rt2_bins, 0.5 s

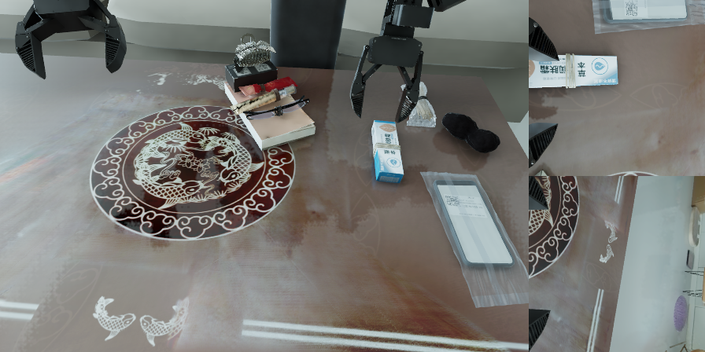R 472 -337 191, 78 23 -58, 28 -96 0, 94. L 347 146 69, 47 -4 -88, -9 -100 0, 66. Camera 893 -14 493, -66 -7 -75, -11 99 1

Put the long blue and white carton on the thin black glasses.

0 128 128 128 128 128 128 0 131 142 123 128 127 140 78
